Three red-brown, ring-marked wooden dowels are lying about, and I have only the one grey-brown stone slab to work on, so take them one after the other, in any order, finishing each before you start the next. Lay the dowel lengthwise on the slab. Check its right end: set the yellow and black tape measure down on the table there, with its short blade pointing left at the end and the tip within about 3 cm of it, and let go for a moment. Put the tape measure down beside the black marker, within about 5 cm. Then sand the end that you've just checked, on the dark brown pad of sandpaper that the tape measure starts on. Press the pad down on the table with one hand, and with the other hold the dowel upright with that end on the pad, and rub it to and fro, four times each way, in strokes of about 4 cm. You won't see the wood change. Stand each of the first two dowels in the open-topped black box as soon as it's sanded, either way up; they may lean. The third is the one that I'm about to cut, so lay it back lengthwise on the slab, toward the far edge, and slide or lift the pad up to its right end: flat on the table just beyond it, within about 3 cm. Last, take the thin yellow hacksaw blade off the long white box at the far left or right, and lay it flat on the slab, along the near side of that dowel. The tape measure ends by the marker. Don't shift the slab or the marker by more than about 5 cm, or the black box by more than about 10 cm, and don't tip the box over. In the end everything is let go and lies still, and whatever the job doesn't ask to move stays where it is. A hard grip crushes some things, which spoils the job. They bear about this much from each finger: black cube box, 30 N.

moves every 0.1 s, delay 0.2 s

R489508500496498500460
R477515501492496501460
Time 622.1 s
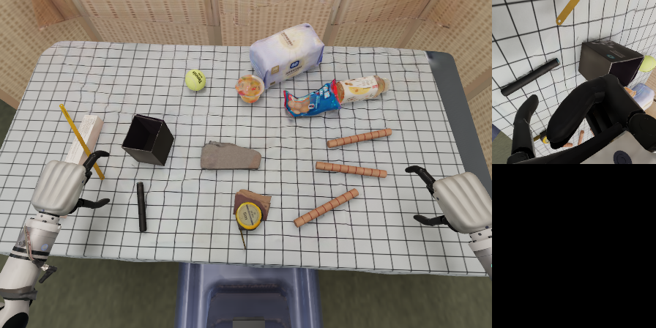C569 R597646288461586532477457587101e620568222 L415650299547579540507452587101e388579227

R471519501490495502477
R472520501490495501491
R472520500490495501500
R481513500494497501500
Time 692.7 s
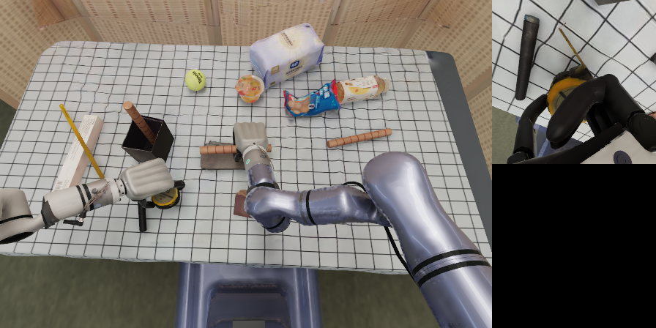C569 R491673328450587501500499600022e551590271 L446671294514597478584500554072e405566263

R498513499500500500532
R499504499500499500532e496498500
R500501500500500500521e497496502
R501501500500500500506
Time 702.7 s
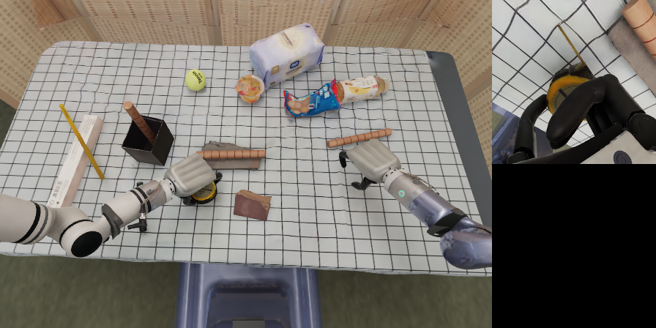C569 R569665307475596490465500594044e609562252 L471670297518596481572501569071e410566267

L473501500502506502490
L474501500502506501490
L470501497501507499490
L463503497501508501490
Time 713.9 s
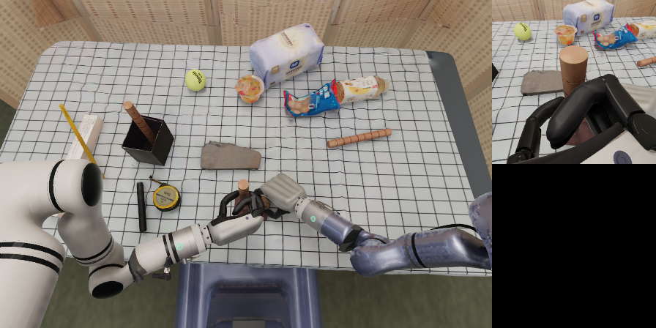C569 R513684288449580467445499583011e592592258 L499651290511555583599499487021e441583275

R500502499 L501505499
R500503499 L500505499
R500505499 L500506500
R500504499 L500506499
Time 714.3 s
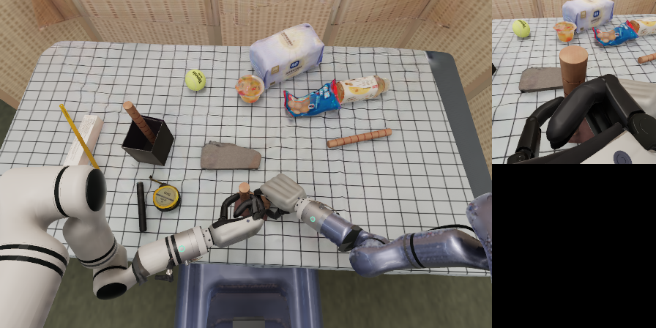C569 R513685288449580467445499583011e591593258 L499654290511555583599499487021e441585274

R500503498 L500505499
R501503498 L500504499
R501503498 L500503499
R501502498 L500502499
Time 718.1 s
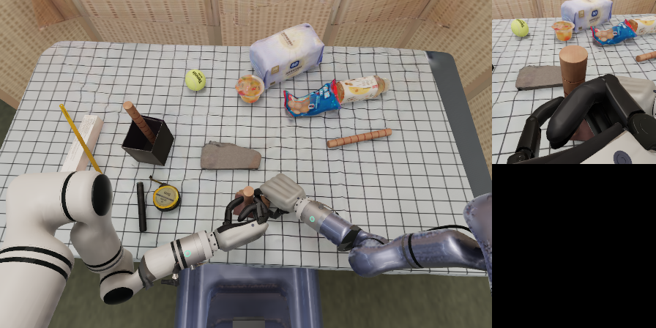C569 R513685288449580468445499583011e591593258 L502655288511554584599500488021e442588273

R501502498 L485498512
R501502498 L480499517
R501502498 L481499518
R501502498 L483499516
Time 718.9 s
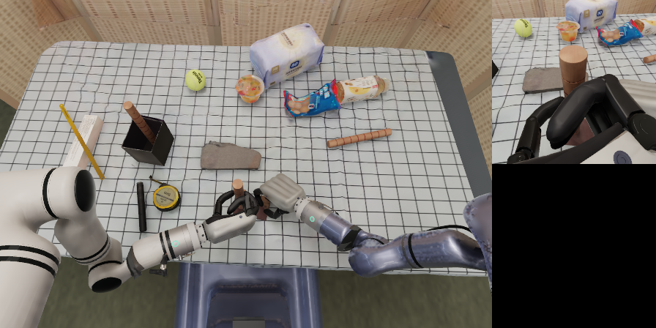C569 R513685288449580468445499583011e591593258 L496655292511554583599500487021e438586273

R501502498 L519500485
R501502498 L515500487
R501502498 L504500496
R501502498 L495499504
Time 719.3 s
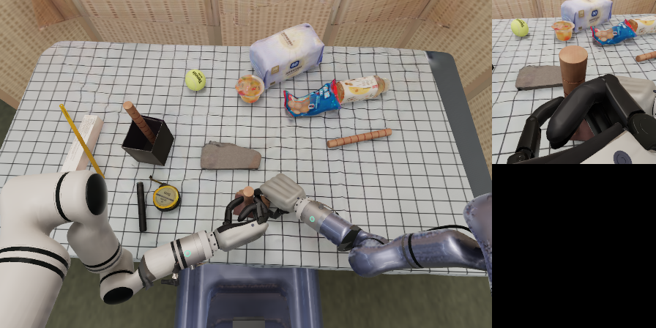C569 R513685288449580468445499583011e591593258 L502655288511554584599500488021e440587273

R501502498 L486499512
R501502498 L480499517
R501502498 L480499518
R501502498 L483499516
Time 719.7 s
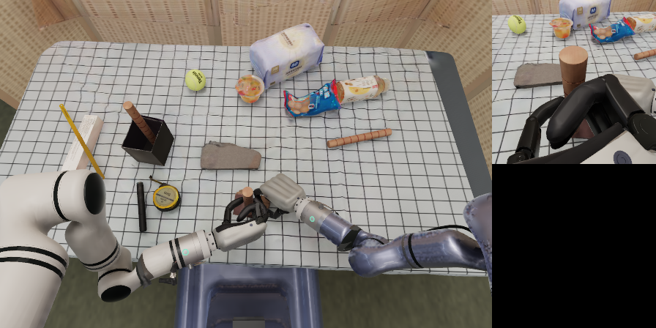C569 R513685288449580468445499583011e591593258 L501655288513556582599498486021e439587273

R501502498 L494499506
R501502498 L504499498
R501502498 L514499490
R501502498 L520499485
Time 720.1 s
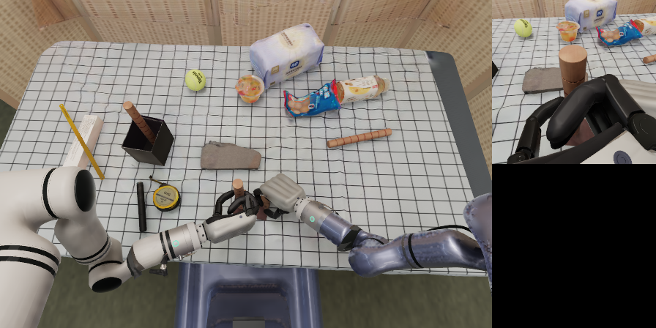C569 R513685288449580468445499583011e591593258 L496655292511554583599500487021e437586273

R501502498 L519500485e504505498
R501502498 L515500488e502504498
R501502498 L503499496
R501502498 L494499504
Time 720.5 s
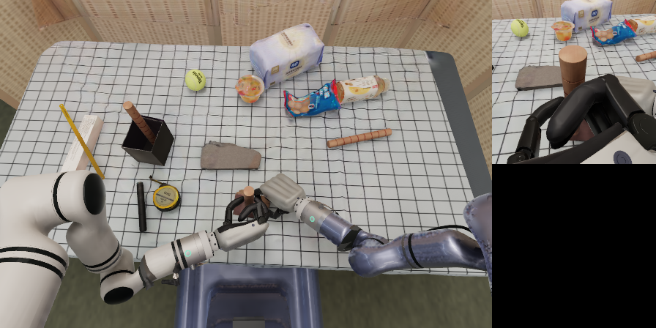C569 R513685288449580468445499583011e591593258 L502655288511554584599500487021e439587272

R501502498 L485499512
R501502498 L480499517
R501502498 L485499514
R501502498 L488499512
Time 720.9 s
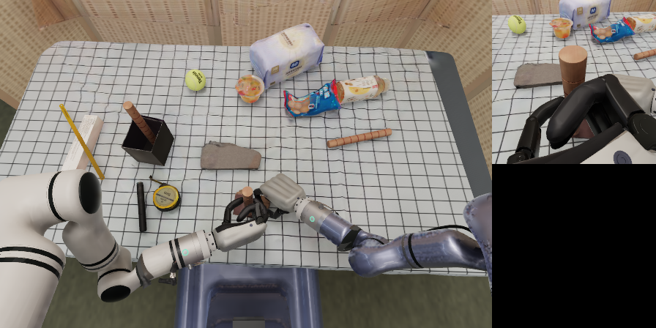C569 R513685288449580468445499583011e591593258 L500655289513556582599498486021e438587273

R501502498 L487499512
R501502498 L490494510
R501502498 L495490506
R501502498 L500488503
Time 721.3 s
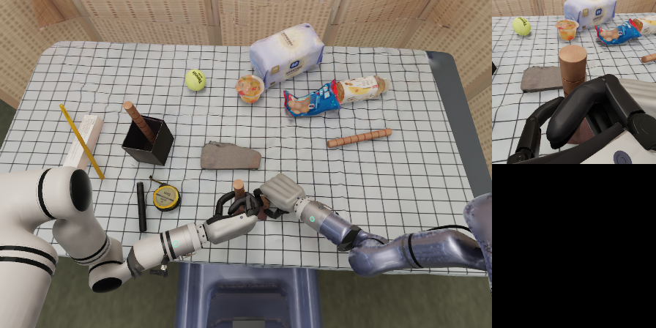C569 R513685288449580468445499583011e591593258 L495655292512555583599499487021e436585273

R501502498 L500491503
R501502498 L500491503
R501502498 L501490502
R501502498 L501489503
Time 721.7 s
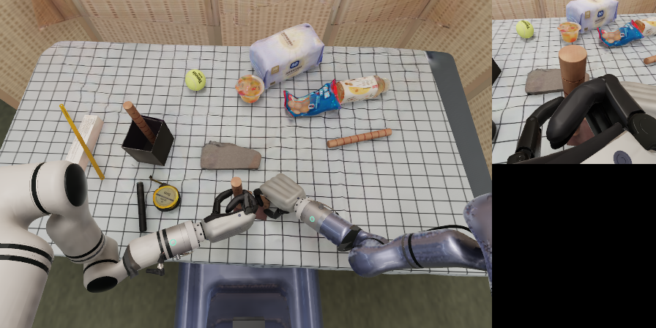C569 R513685288449580468445499583011e591593258 L495653292511555582599500487021e435582274

R501502498 L501489503
R501502498 L501489503
R501502498 L501492503
R501502498 L501494503
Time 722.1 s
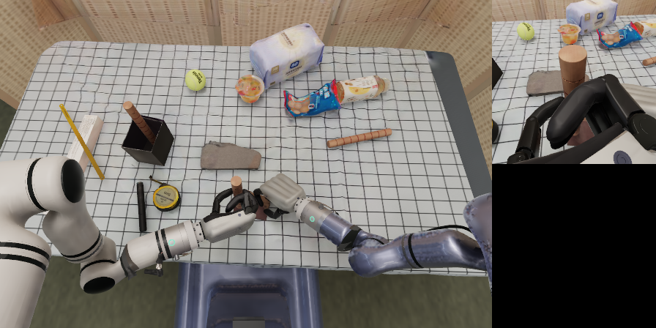C569 R513685288449580468445499583011e591593258 L495651292511556582599500487021e436581275

R501502498 L501495503
R501502498 L501495503
R501502498 L501495503
R501502498 L501495503
R501502498 L500497502
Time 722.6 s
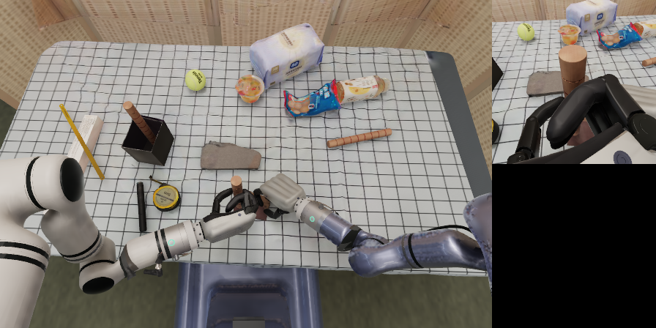C569 R513685288449580468445499583011e591593258 L495650292511555583599500487021e436580275

R501502498 L500498501
R501502498
R501502498
R501502498
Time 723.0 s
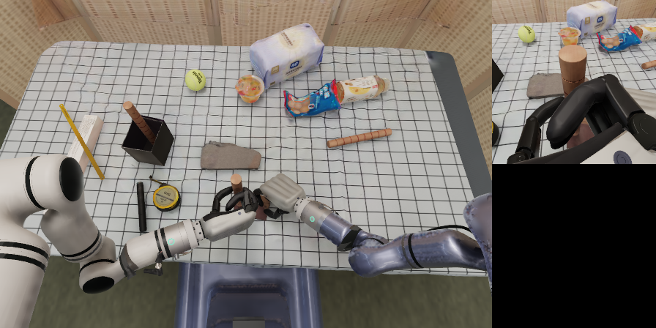C569 R513685288449580468445499583011e591593258 L495649293511554583599499487021e435579275

R501502498
R501502498
R501502498 L490494507500496500490
R501502498 L480487513500491501490
R501502498 L473484518500488501490
R501502498 L472484518500488500490
R501502498 L471484518500488500490
R501502498 L481490511500492500490
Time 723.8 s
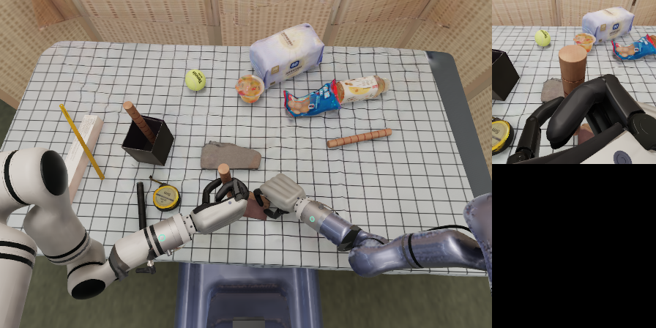C569 R513685288449580468445499583011e591593258 L488644297501554584600500499021e432576275

R501502498 L481490512500492501490
R501502498 L476487515500489501490
R501502498 L471483519501487500490
R501502498 L481489511500492500490
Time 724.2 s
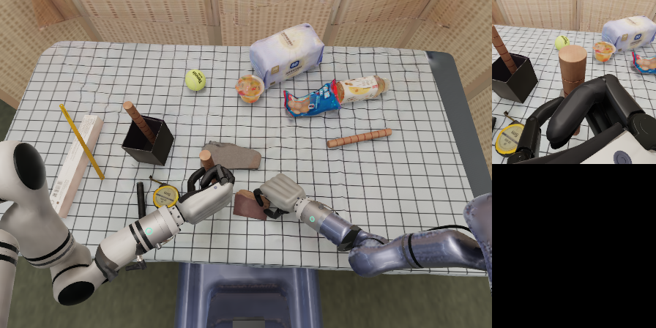C569 R513685288449580468445499583011e591593258 L477637304487554583599500515021e427571275

R501502498 L480490512500492500490
R501502498 L475487515500489500490
R501502498 L471484518500487501490
R501502498 L481489512500492500490
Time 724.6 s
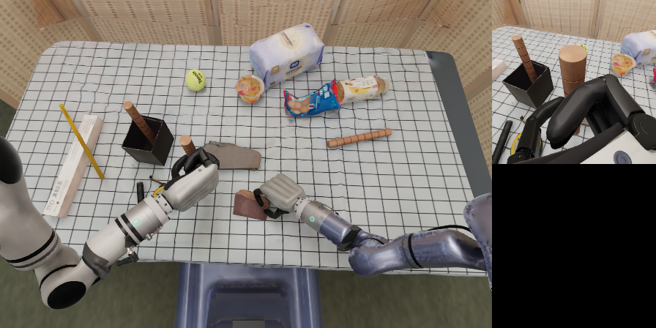C569 R513685288449580468445499583011e591593258 L470633308478554581597500526021e424567275

R501502498 L480490512500492500490
R501502498 L474490515500489500490
R501502498 L470488519500487501490
R501502498 L481492512500492500490
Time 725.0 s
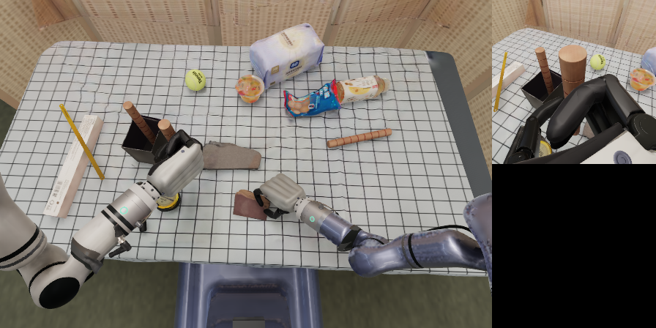C569 R513685288449580468445499583011e591593258 L460628314467554578592500539021e421561274

R501502498 L481494512500494500490
R501502498 L474496515500491500490
R501502498 L467494520501489501490
R501502498 L479496513500493501490
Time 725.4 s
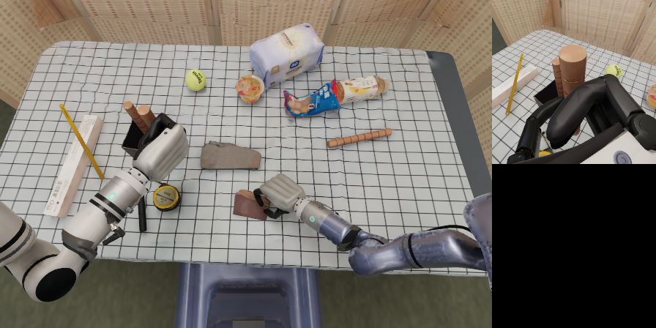C569 R513685288449580468445499583011e591593258 L449624321456554572585500552021e419556273

R501502498 L478500513500493501490
R501502498 L474505516500491500490
R501502498 L468506519501489501490
R501502498 L481519511500494501490
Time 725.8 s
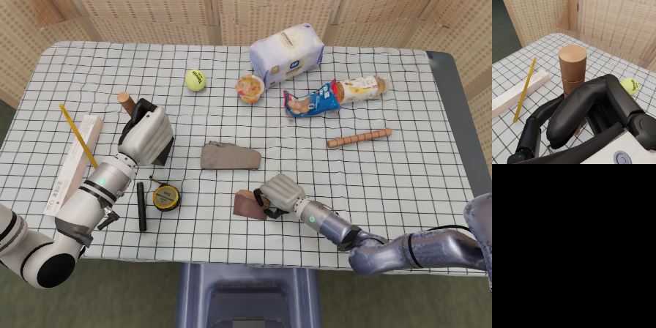C569 R513685288449580468445499583011e591593258 L439624327447553566578500562021e418555272

R501502498 L493532503
R501502498 L498540499
R501502498 L499527500
R501502498 L501526499
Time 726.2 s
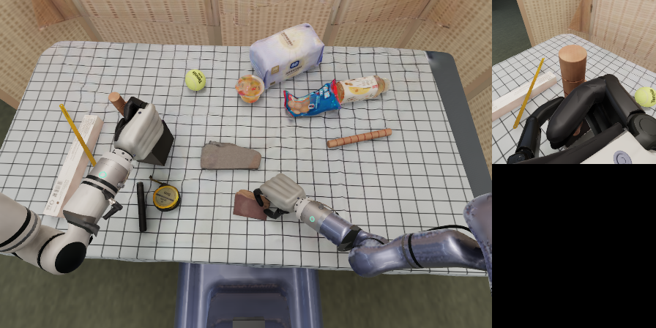C569 R513685288449580468445499583011e591593258 L434634330443552564575501566021e418562272

R501502498 L501532500
R501502498 L500533498
R501502498 L500526498
R501502498 L500523499
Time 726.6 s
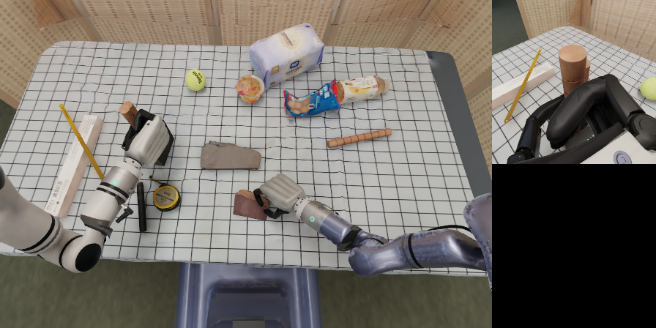C569 R513685288449580468445499583011e591593258 L434645330444552564575501566021e418572271

R501502498 L500523499
R501502498 L500522498
R501502498 L500513498500499499533
R501502498 L500505499500500499533
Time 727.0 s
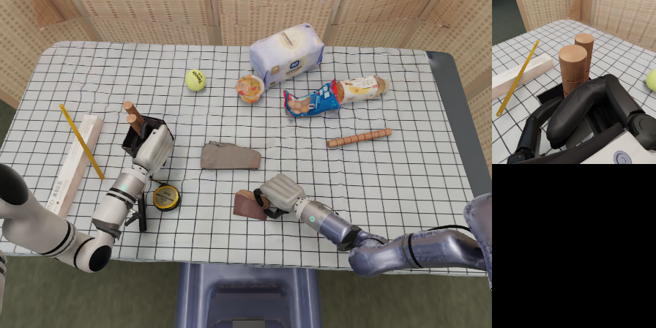C569 R513685288449580468445499583011e591593258 L434652330443552564575501566021e419579270

R501502498 L499501500500500500521
R501502498 L499501499499500500505
R501502498
R501502498
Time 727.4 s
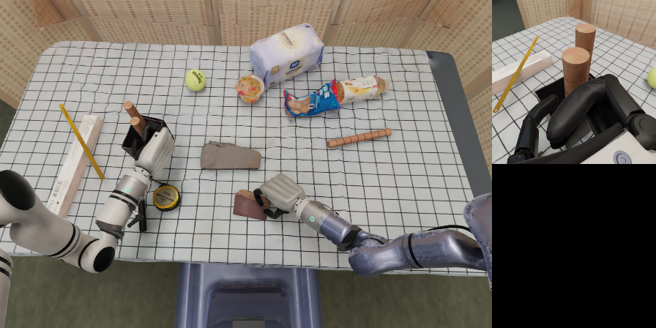C569 R513685288449580468445499583011e591593258 L434654330444553564575500566043e419582269

R501502498
R501502498 L509497490
R501502498 L518492479
R506490499 L521493473496499496540
R510478500 L517497472491497493540
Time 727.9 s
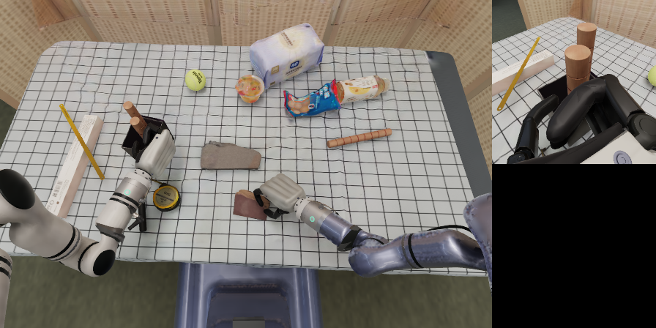C569 R513685288449580468445499583011e592593258 L436653327443552564575501566043e420581269

R518473510500501499539 L509499478490496493534
R523474517501503498539 L503501484489496493520e491485501
R522477517502503498520 L500502488490496494510e490484500
R522487518502503498506 L500503489490496494500
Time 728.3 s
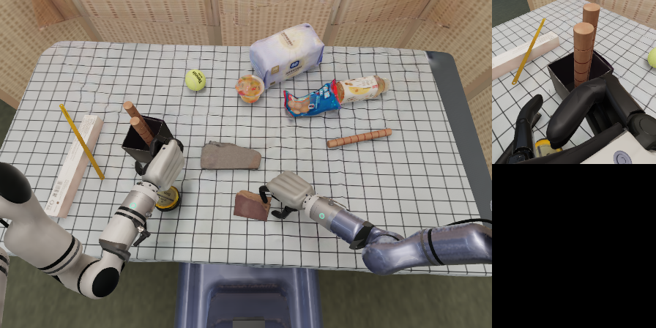C569 R518678289451580466445501583034e596585259 L443652317446564555573503569091e419578270

R526495522503504497500 L501504487490497493500
R528497524503504496500 L501503487490497493500
R528497524503504496500 L501505488490497493500
R528497525503504496500 L501507488490497493500
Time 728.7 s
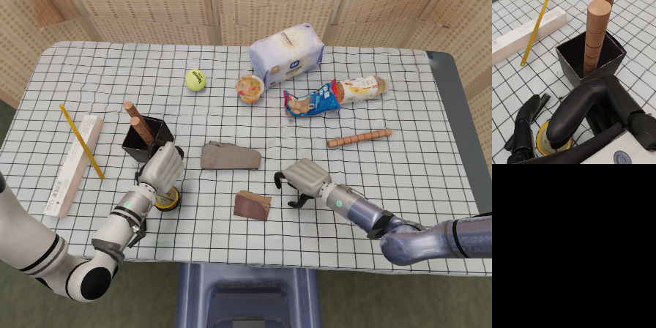C569 R529674296453583470449502586044e599578260 L443654311451577541570506572095e416572270

R528497524503504496500 L500507488490497494500
R528498524503504496500 L500506491490499493500
R527498523503504496500 L501505493491501491500
R527497523503504496500 L499504495492503492500
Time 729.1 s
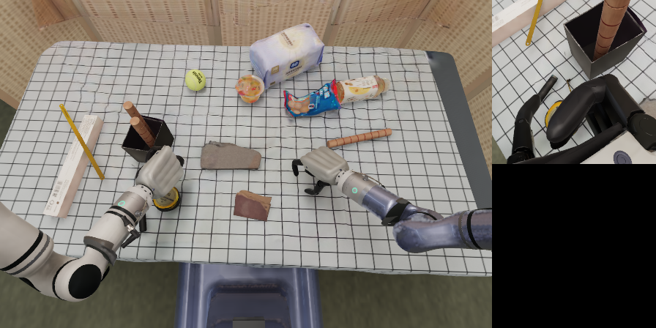C569 R541674306457587475455503589044e601574259 L444657306459587527567509573095e414566270

R527497524503504496500 L497505495492503492500
R527497524503504496500 L497505495492503492500
R526498523503504496500 L497506495492503493500
R527498523503504496500 L497506496493503493500
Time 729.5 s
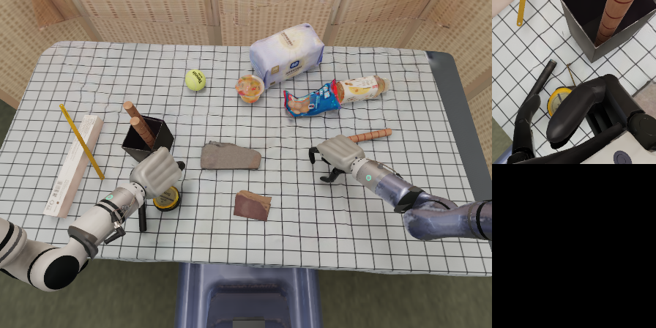C569 R554675316461590481462503592044e602572259 L445660303475596514571508570095e410559267

R527498523502504496500 L498506495493503492500
R527498523502503496500 L497507495492504492500
R527498523503503496500 L497508495492504493500
R526499522503503496500 L497508496493504493500
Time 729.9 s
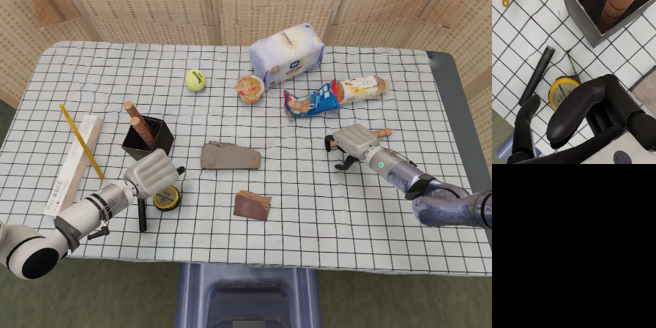C569 R566675325466593486468503595044e601572260 L445663300490599502575506566095e407556265

R525499521502504496500 L498508495493503492500
R524499520502503496500 L498509494493503493500
R520499518502503497500 L499508495494503493500
R517500515502502497500 L500507496495503494500
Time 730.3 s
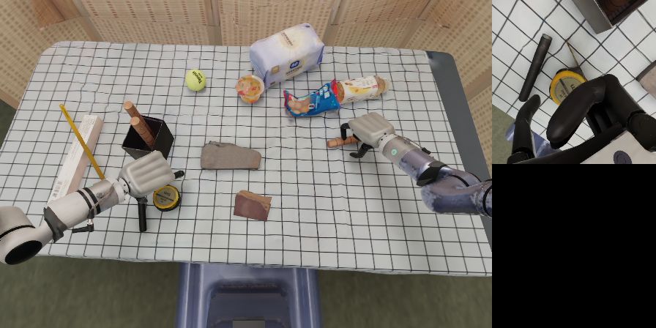C569 R578675334470595490474502597044e600573261 L445666298502600491578504563095e406557265

R512499512502501498500 L500506496496503496500
R508499508 L500504497498502497500
R505499507501500499500 L500503498498501497500
R505499507 L501503497497501497500
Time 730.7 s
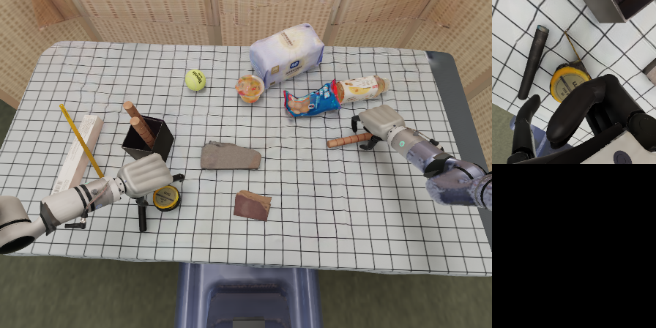C569 R585675338474596493477501597044e599575261 L445668297509599485580502560095e407560265

R504499507501501499500 L501503498498502498500
R503499505 L500503498499501498500
R502498505 L500502498499501498500
R503498506501500500500 L500502497498501498500
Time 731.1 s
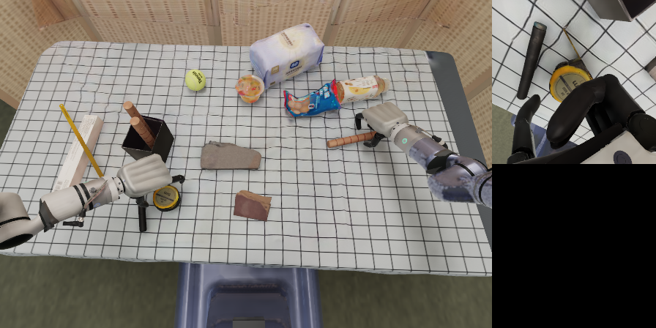C569 R588675341476597494478501597044e598576262 L445669297512598482580501559095e407562265

R502499505 L501502498
R500499504501500500500 L500502498499501499500
R500499503 L500501498
R498499502
